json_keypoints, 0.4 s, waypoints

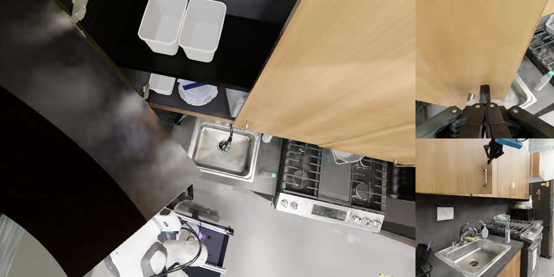R 423 54 702, 73 -31 -61, -40 -92 -1, 0. Camera 460 -4 1379, 18 5 -98, 27 -96 0
{"arm": {"points": [336.0, 91.4, 775.6, 427.4, 63.2, 702.5, 419.4, 44.8, 702.3]}}

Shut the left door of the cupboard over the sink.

{"arm": {"points": [390.8, 55.0, 768.8, 483.2, 34.0, 694.5, 476.7, 15.1, 694.5]}}
